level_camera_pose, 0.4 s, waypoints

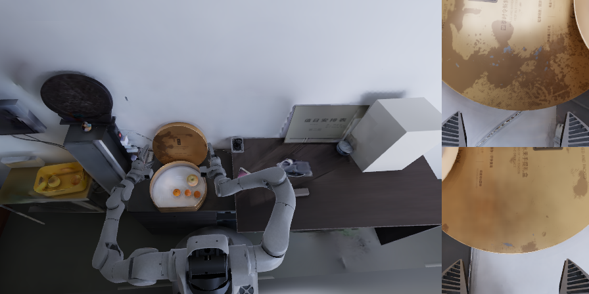R -77 1293 781, -25 37 89, -1 -92 38, 116. L -452 1304 777, 22 33 92, 7 93 -35, 119. Camera 1457, 0 84 54, 100 0 0
R481823445475537589499408538116 L387826444522533592507593465119

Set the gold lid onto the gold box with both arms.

R481825448474534590499407535117 L386826447523533592503594466119
